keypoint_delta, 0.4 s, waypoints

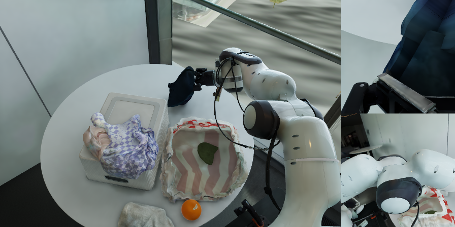R 70 844 946, -87 38 31, -33 0 -94, 88. Camera 969, 0 76 65, 100 0 0

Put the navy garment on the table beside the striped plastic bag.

R507521499500497501500498501
